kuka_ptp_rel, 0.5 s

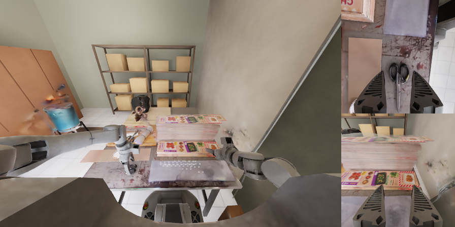R joints -112 -31 11 -137 54 -55 -30, 246 -298 166, 77 -1 -64, -1 -100 0, 99. L joints 36 62 76 -99 3 40 -63, 209 306 31, 0 -4 -100, -100 -9 0, 98. Base. Camera -236 23 718, 88 -2 -47, -1 -100 1

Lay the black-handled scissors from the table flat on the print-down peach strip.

R: GRIP(100.0)
L: PTP_REL {A1 -0.66, A2 -0.69, A3 2.71, A4 1.57, A5 -1.63, A6 -0.82, A7 2.05}
L: GRIP(96.5)
